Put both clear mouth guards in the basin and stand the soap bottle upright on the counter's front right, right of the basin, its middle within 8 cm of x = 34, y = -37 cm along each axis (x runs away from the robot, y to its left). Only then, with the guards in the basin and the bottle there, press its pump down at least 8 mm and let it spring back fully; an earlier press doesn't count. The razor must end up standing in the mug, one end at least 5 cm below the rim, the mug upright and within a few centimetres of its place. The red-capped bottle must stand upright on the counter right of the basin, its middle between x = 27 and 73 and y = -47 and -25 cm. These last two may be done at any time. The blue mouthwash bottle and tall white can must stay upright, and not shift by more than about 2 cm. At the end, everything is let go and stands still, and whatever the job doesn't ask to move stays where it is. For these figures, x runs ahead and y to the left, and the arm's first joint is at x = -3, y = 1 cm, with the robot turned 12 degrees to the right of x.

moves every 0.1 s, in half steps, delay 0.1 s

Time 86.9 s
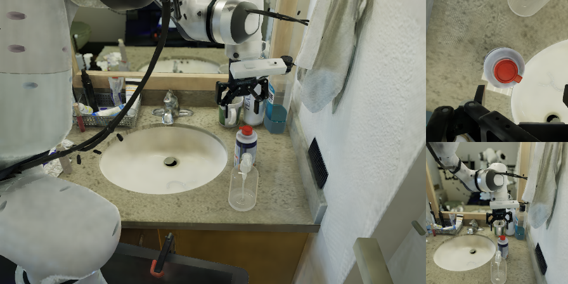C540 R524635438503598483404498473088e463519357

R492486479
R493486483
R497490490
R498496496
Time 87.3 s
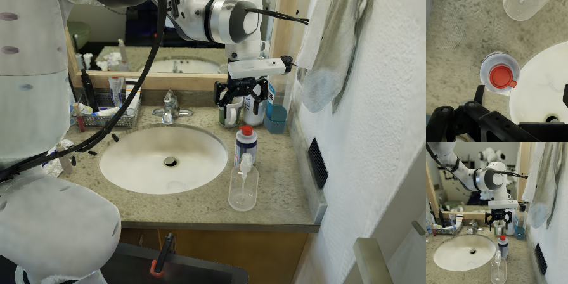C540 R523633436503598482403498475088e462517355

hold
R500504504
R502504504
R504504504
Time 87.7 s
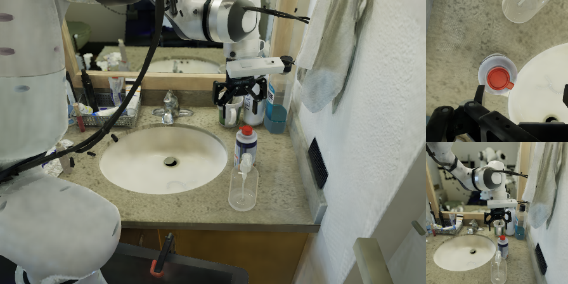C540 R522633435504598482403499475088e462517354

R506504503
R506504503
R506504503
R504504504
R504504504
R504502504
R504502504
R504502504
R503500506
R503500506
R503498506
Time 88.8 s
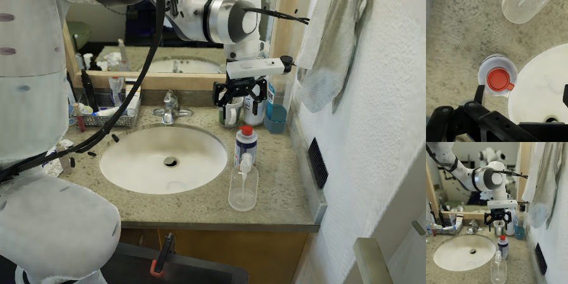C540 R522633435503598482403499475088e462517354

R502500504
hold
hold
hold
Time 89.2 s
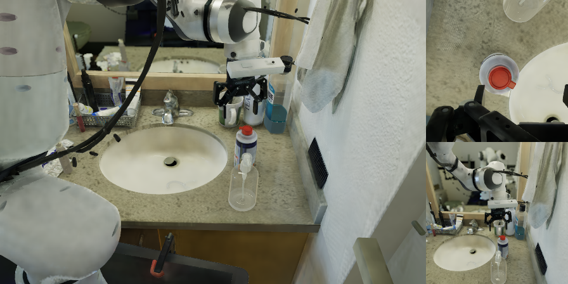C540 R523633435504598482403499475088e462517355

hold
hold
hold
hold
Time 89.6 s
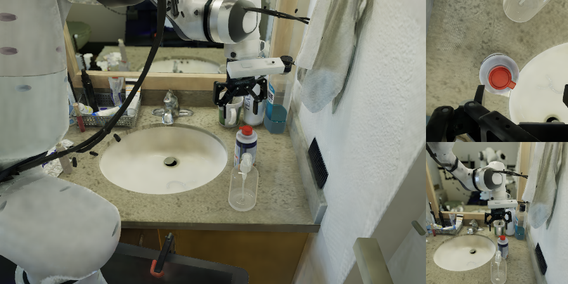C540 R523633435504598482403499475088e462517355

hold
hold
hold
hold
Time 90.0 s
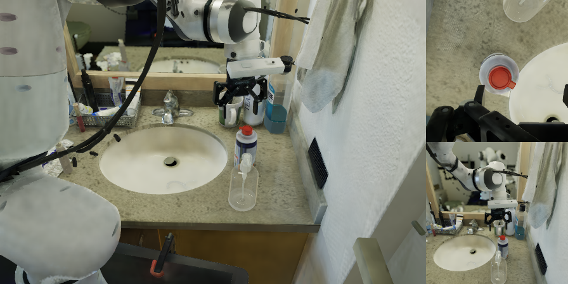C540 R523633435504598482403499475088e462517355

hold
hold
hold
hold
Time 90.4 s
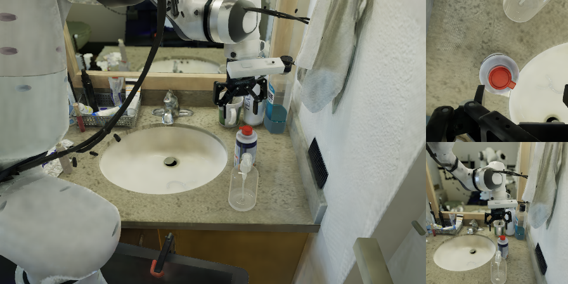C540 R523633435504598482403499475088e462517355

done
